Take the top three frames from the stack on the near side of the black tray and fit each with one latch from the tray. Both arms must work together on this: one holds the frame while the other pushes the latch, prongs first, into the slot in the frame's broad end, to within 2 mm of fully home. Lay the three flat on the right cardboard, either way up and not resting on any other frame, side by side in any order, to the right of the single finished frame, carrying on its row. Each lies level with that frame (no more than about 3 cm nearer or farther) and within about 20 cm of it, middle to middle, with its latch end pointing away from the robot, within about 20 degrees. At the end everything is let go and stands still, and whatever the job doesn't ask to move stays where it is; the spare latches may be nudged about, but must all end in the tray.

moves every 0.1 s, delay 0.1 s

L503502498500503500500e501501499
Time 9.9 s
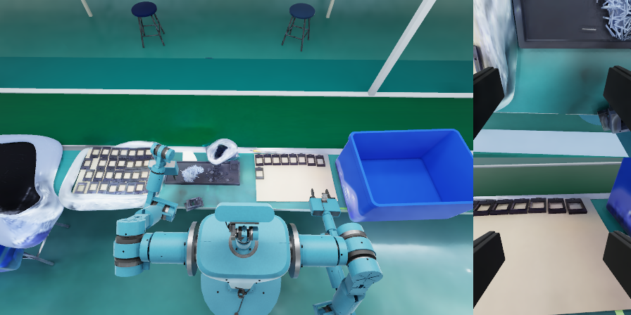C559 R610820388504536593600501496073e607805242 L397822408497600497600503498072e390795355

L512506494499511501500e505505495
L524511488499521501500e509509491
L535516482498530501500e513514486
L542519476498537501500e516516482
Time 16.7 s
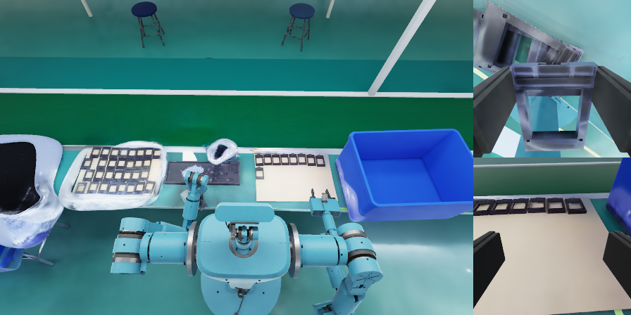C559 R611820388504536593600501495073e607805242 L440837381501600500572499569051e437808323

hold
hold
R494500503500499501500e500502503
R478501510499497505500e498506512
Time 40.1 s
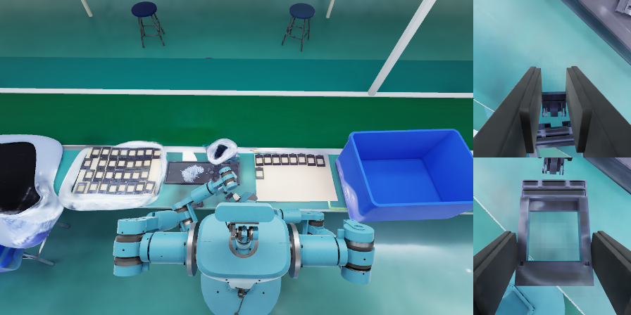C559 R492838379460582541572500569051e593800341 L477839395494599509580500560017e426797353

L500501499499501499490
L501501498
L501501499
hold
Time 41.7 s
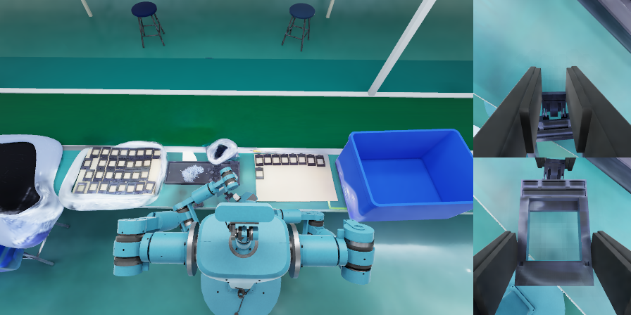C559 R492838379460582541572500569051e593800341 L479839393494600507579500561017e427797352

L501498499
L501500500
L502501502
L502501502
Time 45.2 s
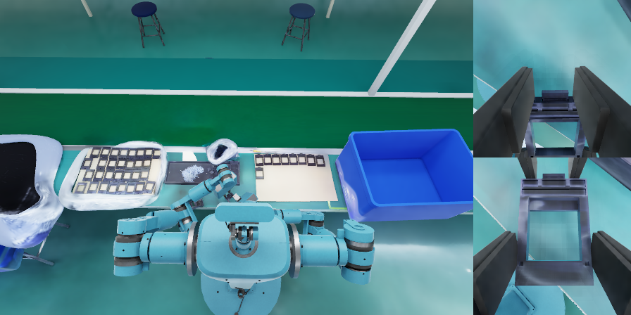C559 R492838379460582541572500569051e593800340 L481840390503600498573500568033e424796354

L495489506500500500527
L495488505500500500516
L495489505500500500506
L497492504
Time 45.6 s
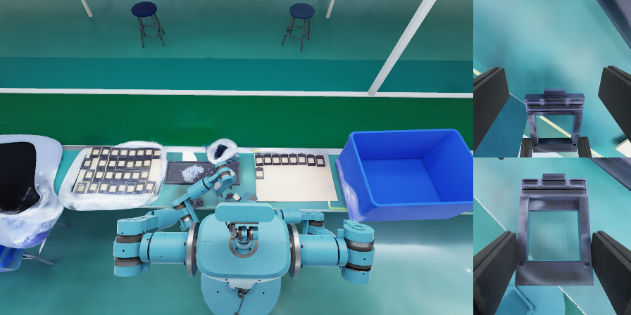C559 R492838379460582541572500569051e593800341 L480835392503600497573499568065e423794357

R499484500 L494475507e496486516
R498467500 L491458511e497477525
R497477501 L494472510501524499500
R498493501 L499492504502547499500
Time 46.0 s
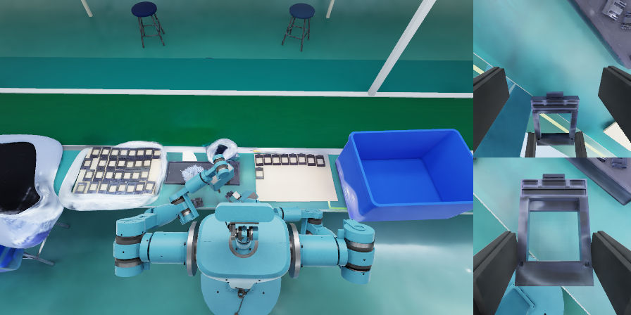C559 R492831379460582541572500569051e591799343 L478824395504600497579499562065e422788363

L498500501502552500500
L498500501502553499500
L498500502502553499500
L498499502502553499500e493493506
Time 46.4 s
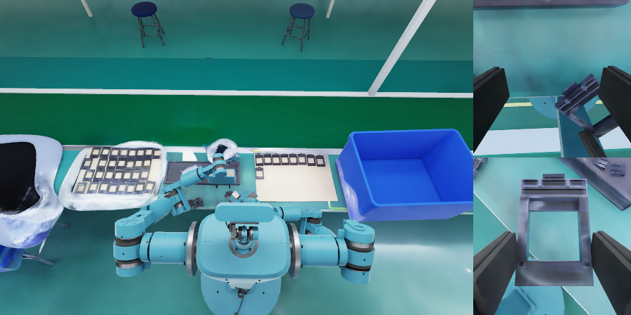C559 R491830379460582541572500569051e590798344 L477823395503600497599496486065e414781371

L498499501502553499500e497497502
L500501499501552499500
L499500501502552499500
L498499502502553499500e496494504
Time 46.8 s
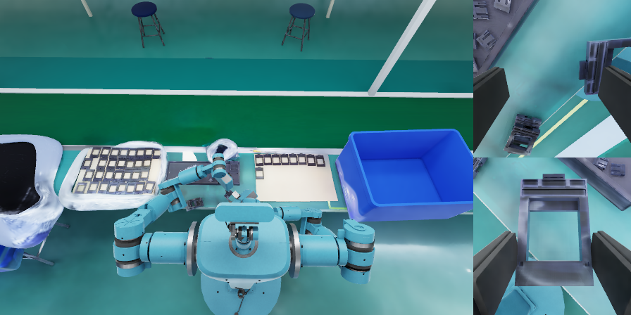C559 R491830379460582541572500569051e590798344 L477823395503600497556496417065e411777374

L498500501501529500500e502503498
Re501497504 L501500499500504500500
Re501497504
hold
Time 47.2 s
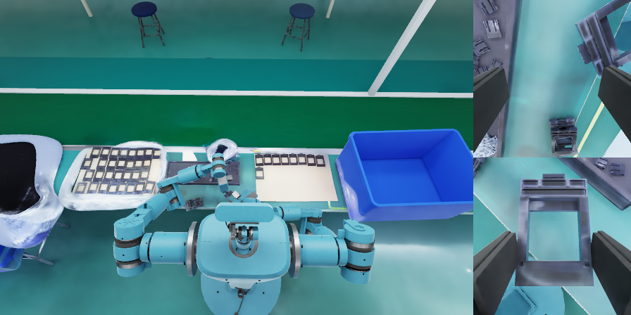C559 R491830379460582541572500569051e590798344 L476823395502600497523497403065e409776375

hold
hold
L498502500500501499500e499505497
L493505498501503498500e498518487
L484509495502504498500e497533474
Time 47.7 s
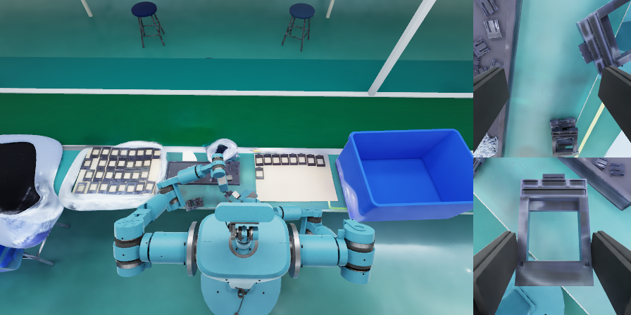C559 R491830379460582541572500569051e590798344 L475823395503600498522497402065e409779373

L474515491503503498500e497544462
L463520486e495550451
L451523480500498500500e495549444
L444524474499495501500e495544441
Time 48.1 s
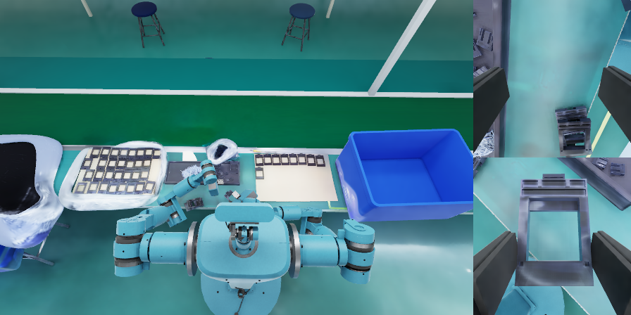C559 R491830379460582541572500569051e590798344 L461829392504600502518501402065e407795357

L444523469498494503500e496536444
L453518470497494503500e497525455
L471511479498496502500e498514472
L489505491e499505489
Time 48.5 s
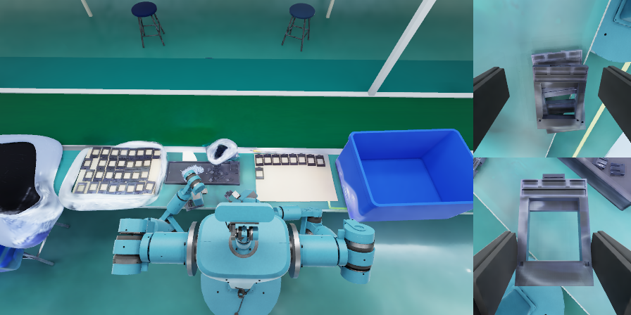C559 R491830379460582541572500569051e590798344 L440837382500600500525500403065e405809337

L499501498
hold
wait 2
R512505516500507500490e506501500
R546514554499523500490e521501501
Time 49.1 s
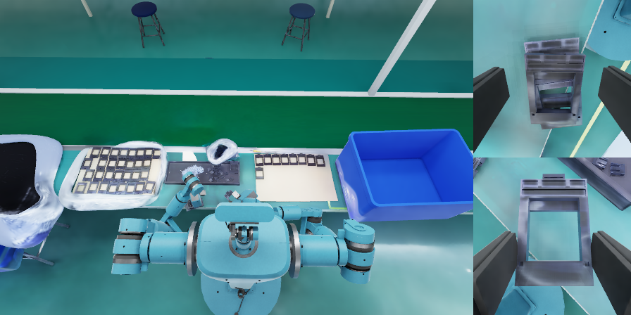C559 R492830380461582542573500568051e592798344 L438838380500600500526500403065e405810335

R589522589498539499490e537501501
R618524600498546499490e545500500
R619519584500542500490e543499499
R585511551501528500490e530499498
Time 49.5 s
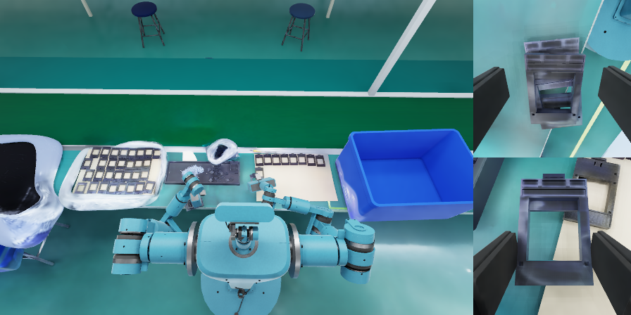C559 R531839414489583554598502518051e604798344 L438838380500600500526500403065e405810335

R536504518500511500490e512499499
R507501503
hold
hold
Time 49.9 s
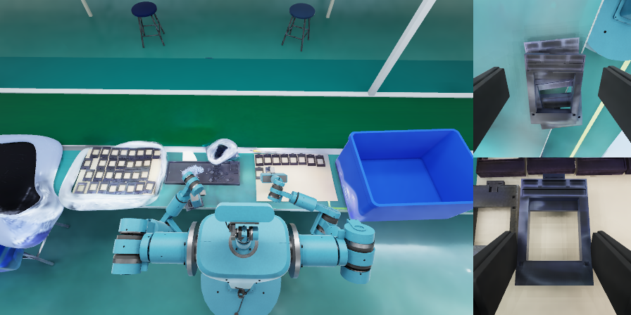C559 R547841422498583556600501501051e611797344 L438838380500600500526500403065e405810335

hold
R501501501 L500503500
R502503501 L500504500
R502504501 L500504499
R502503502 L500504499
R503503502 L500504499
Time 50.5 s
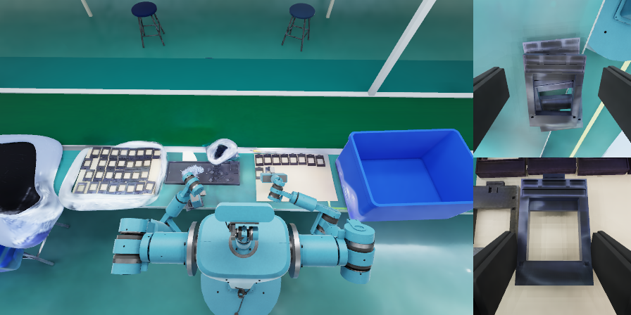C559 R547841423498583556600502501051e612798344 L438839380500600500526500404065e405810334

R502503501 L500504500500501500500
R502502501 L500503500
hold
R501501501 L500502499
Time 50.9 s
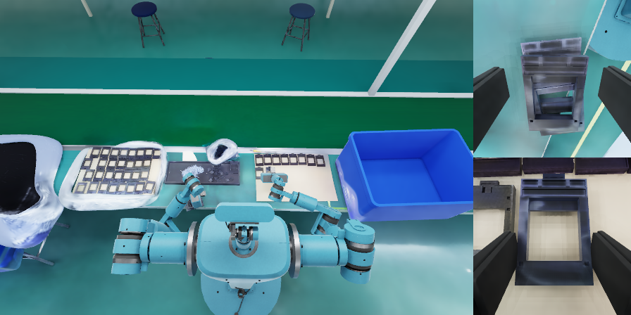C559 R548842423498583556600502501051e612798343 L438840380500600500526500403065e404811334

R500502501 L500503499
R500502501501499500490 L500503499
R500502500 L500502500
R502502500 L500502500
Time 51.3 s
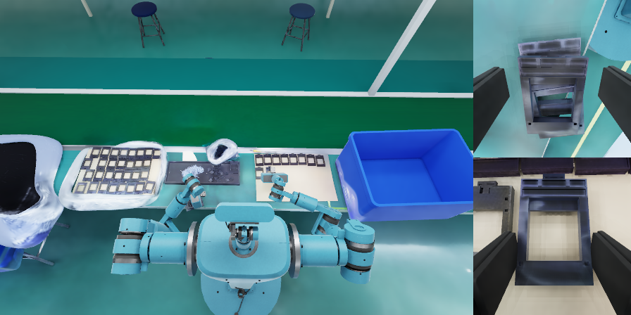C559 R548843424497583556600502502051e613798343 L438841380500600500526500403065e404811333

R501502500 L500502500500501500500
R500502501 L500503500
R500502501 L500503500
L500502499
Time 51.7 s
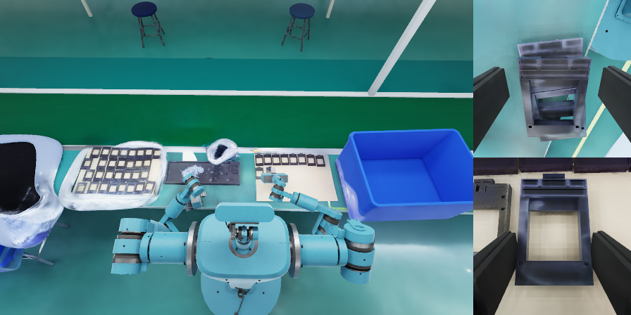C559 R548844424497582557600502502051e613798343 L438842380500600500525500403065e403811333

R501502500 L500502499
L500502500
hold
hold
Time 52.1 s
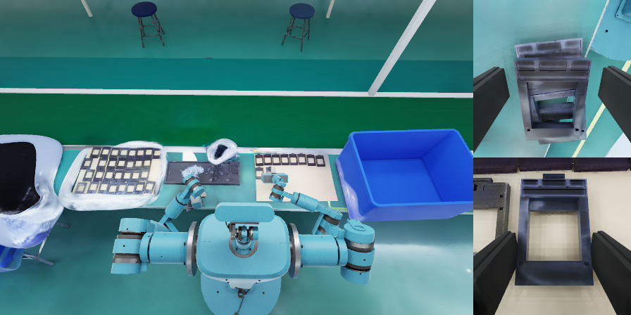C559 R548844424497582557600502502051e613798343 L438843380500600500525500403065e403811332

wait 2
R497501500 L500502500
R494502501 L500503500
R498504500 L499504500
R502507499 L499505501
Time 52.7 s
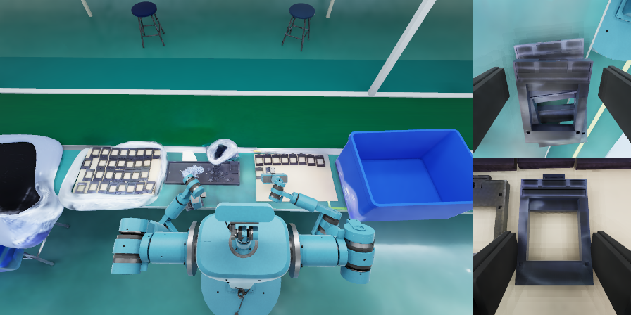C559 R548845424498582557600502502051e613798343 L438844380500600500525500403065e402811332

R501506499 L500504500
R498503499 L500502500
R497501500500499500514 L500501500500500500475
R499500500500499500505 L500500500500500500475
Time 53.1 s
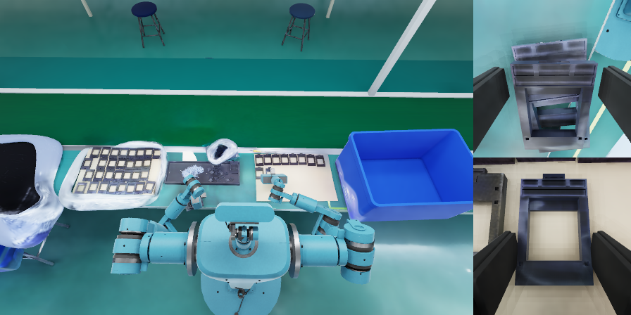C559 R548847424498582557600502502054e613799342 L438845380500600500525500403059e402812331

L500500500500500500486
L500500500500500500489
L500500500500500500489
L500500500500500500489
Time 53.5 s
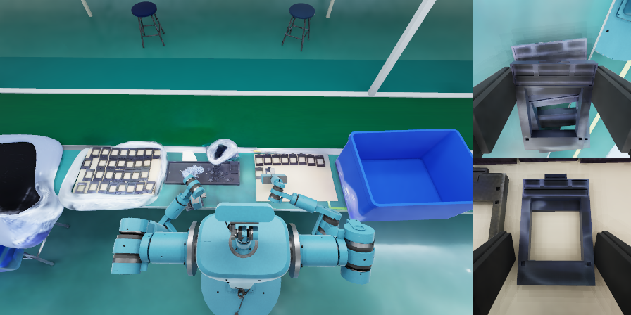C559 R548847424497582557600502502057e613798342 L438845380500600500525500403051e402812331

hold
R502494501 L501496501
R504488502 L503492501
R503476498 L502484501e512497507
R502467493 L501476500e514495511
R500479496 L501484501500476500490
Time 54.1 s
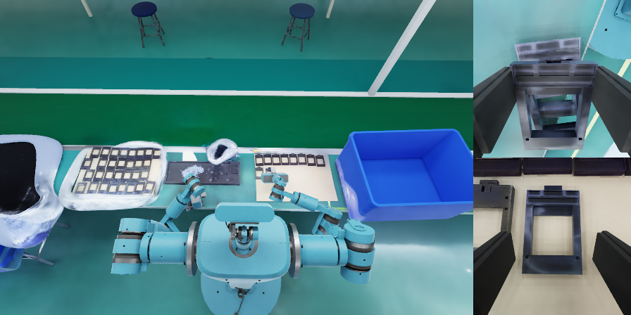C559 R548840423497583556600501503057e613797343 L438841380499600500524500403051e406811332

R500494500 L501496502500453500490
R500500500 L503500499500447499490
L502500498500446499490
L502501498500447499490e529499489
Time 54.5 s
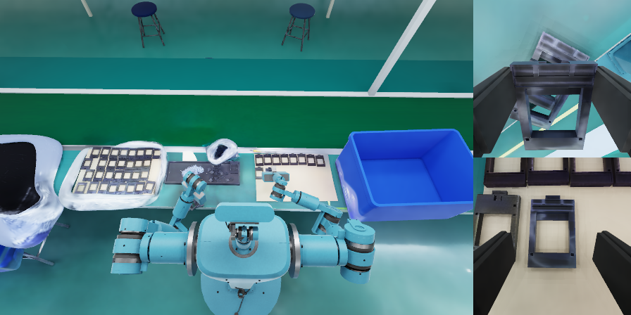C559 R548836422497582557600502503057e613797345 L439838381500600500586501448051e421811328

L502501499500447499490e525497491
L500500500500447500490
L502500499499447499490
L503500499499447499490e521495495
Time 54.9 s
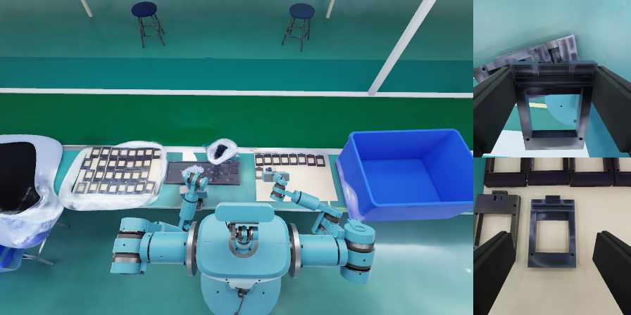C559 R548836422497582557600502503057e613797345 L439838381500600500598500518051e431810324

L502500499500446500490e503499499
L499500500500471500490
L500500500500496500490
hold
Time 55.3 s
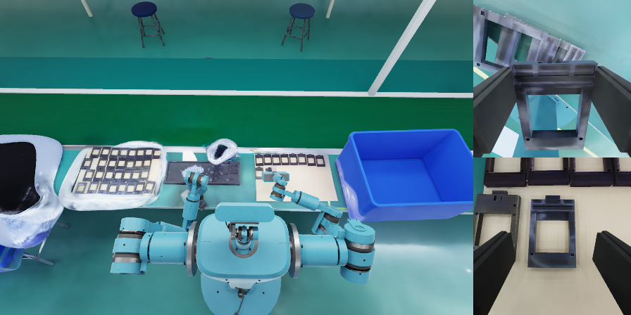C559 R548836422497582557600502503057e613797345 L440838381501600500572500569051e436809323

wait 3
R482500490499494500500e493501500
R437501462499478499500e478504499
R393498428500462499500e462506496
R379493404500455500500e454506494
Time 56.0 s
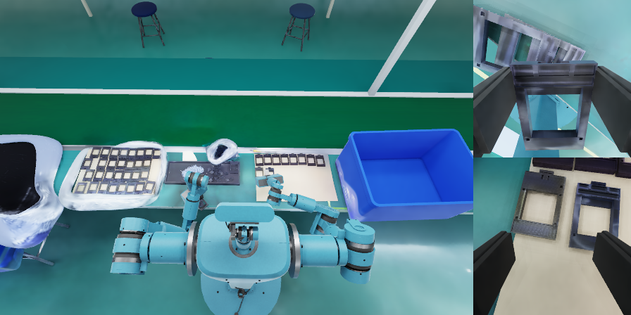C559 R531836412486583554597500525057e608798344 L440838381501600500572500569051e436809323

R396489402501458501500e457504493
R434490430502472501500e471503494
R475495471501490501500e488501497
R496499495
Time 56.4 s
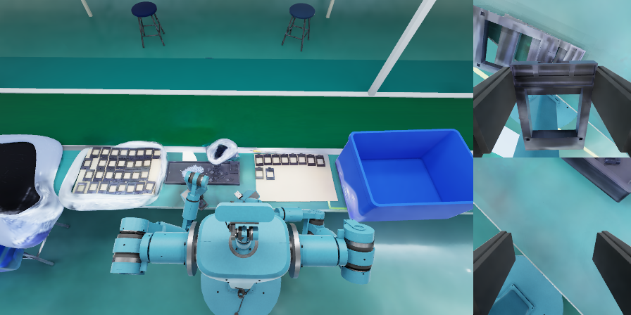C559 R494833380461582542573500569057e593799342 L440838381501600500572500569051e436809323

hold
hold
hold
L503499502e500500501
L512498509502501499490e498499506
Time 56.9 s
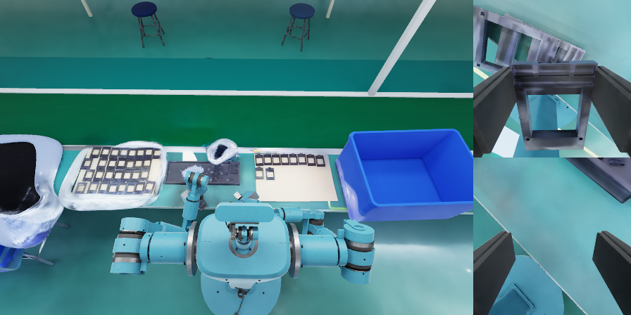C559 R493833379460582541572500569057e593799342 L440838381501600500573500569051e436808324

L524496517503502498490e496497511
L534493522504502498490e495495518
L542492524504503497490e494494522
L547493521503503497490e493492526
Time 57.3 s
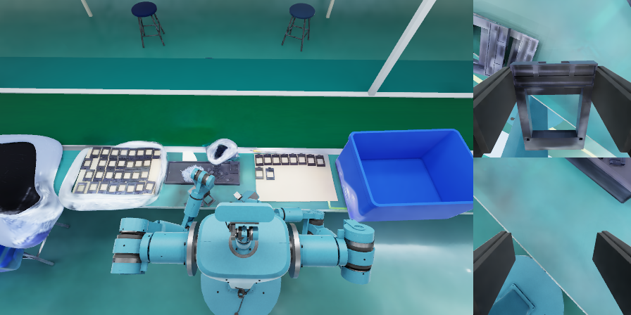C559 R493833379460582541572500569057e593799342 L452836388504600504574494567051e434807329

L549494515502502498490e492490528
L548497509e492489528
L543500503499502501490e493487528
L536503497498501502490e493487527
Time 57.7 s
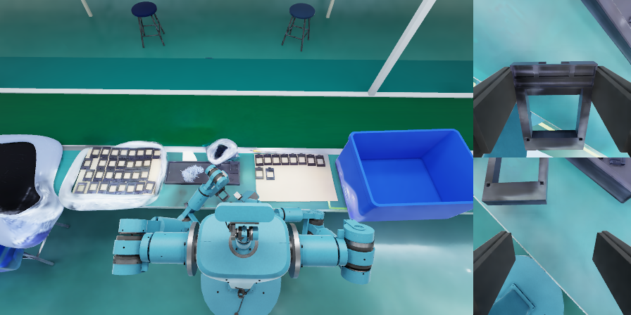C559 R493833379460582541572500569057e593799342 L474834392507600505575491565051e432803340

L528506494498498502490e493487524
L520509492497497503490e494488521
L513509492497498504490e496489518
L508507493498498503490e497491513
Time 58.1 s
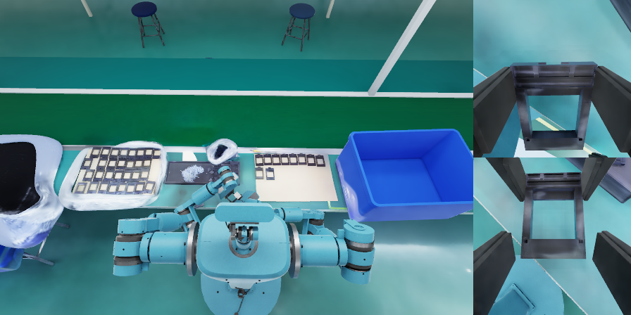C559 R493833379460582541572500569057e593799342 L486838388503600501573498568051e429798350

L504504496e498495508
Le500497503
hold
hold
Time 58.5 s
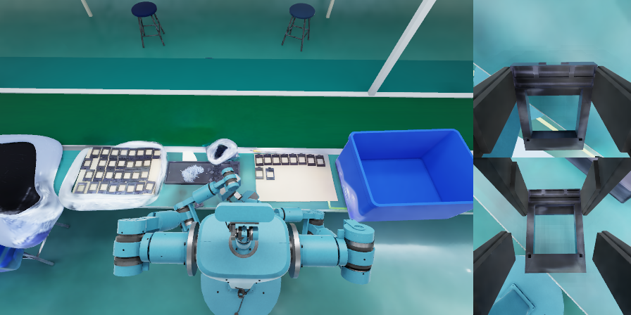C559 R493833379460582541572500569057e593799342 L487839387502600500573499569051e428796353

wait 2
R499502500500500500508
R500504501500500500508
R500504502
R501504502
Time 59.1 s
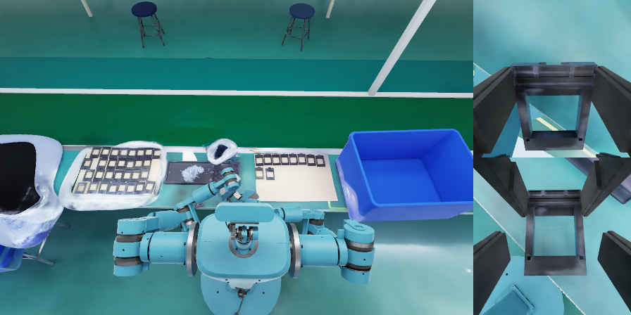C559 R493833380460582542572500569065e593800342 L487839387502600500573499569051e428796353

R501504501
R500504501
R500503501
R500503501
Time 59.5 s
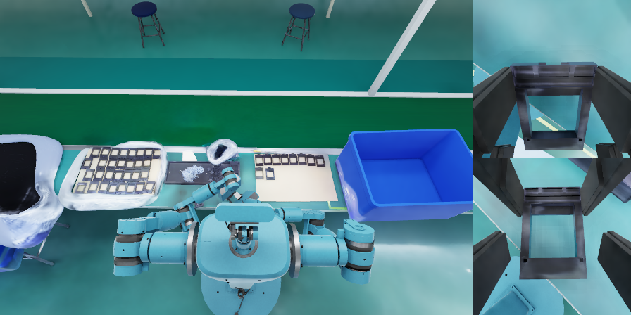C559 R493835380460582542573500569065e594800342 L487839387502600500573499569051e428796353

R500503501
hold
R501502500
R501502500
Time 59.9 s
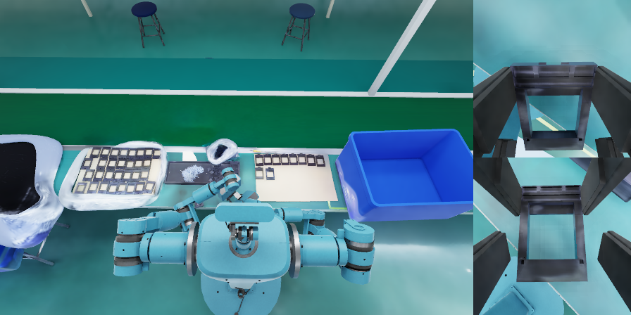C559 R493836380460582542573501569065e594800342 L487839387502600500573499569051e428796353

R500502500
R500502500
hold
R500502500
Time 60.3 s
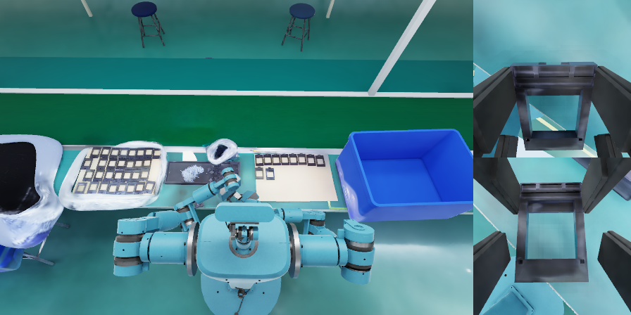C559 R493837380460582542573500569065e594800341 L487839387502600500573499569051e428796353

R500503500
R500503500
R500502500
R500502500
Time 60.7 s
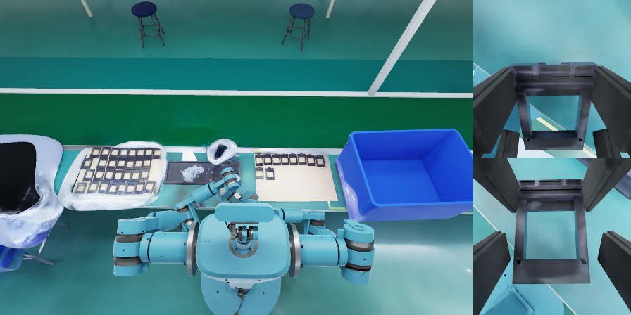C559 R493837380460582542573500569065e594800341 L487839387502600500573499569051e428796353

R500501500500499500476
R501500500500499500476
R501500500500500500487
R500501501500500499490
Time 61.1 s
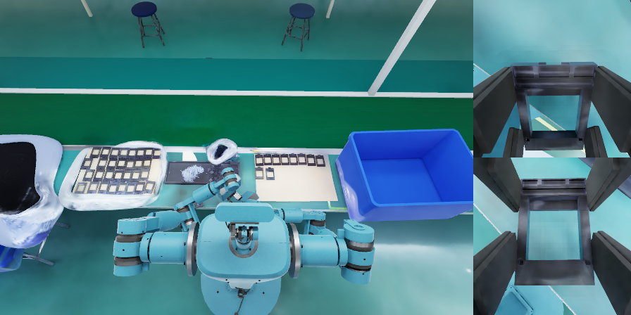C559 R493838380460582541572500570051e595800341 L487839387502600500572498569051e428796353

R500500500500500500490
R500500500500500500490
hold
hold
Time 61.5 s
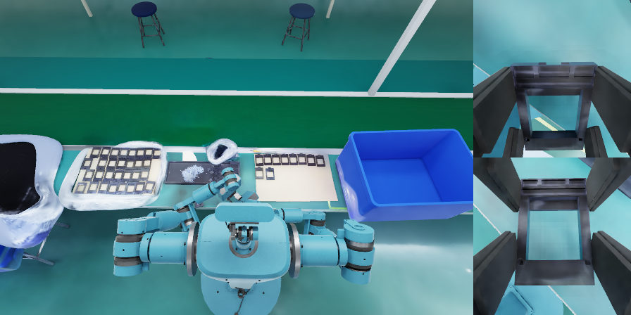C559 R493838380460582541572500569051e595800341 L487839387502600500572498569051e428796353

hold
hold
L500500500500500501514
L500500500500500501510
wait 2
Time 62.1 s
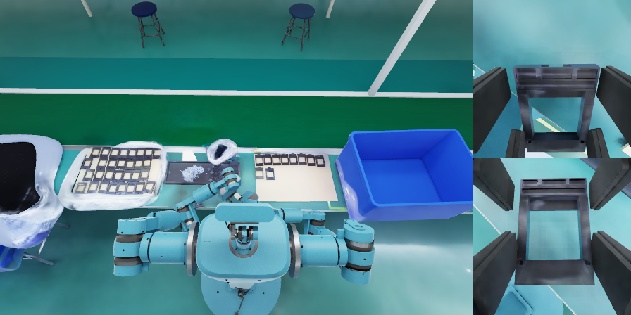C559 R493838380460582541572500569051e594800341 L487839387501600500572499569062e428796353

hold
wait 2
L501495500
L501490500
L497485504
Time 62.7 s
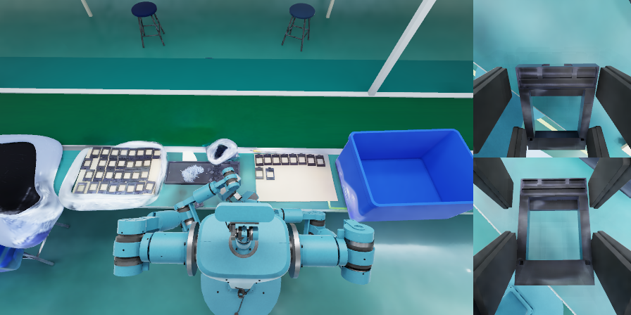C559 R493838380460582541572500569051e594800341 L486838387500600500573500569061e429795353

L492482508
L490471511
L490460513
L495475509500524499500e487479526
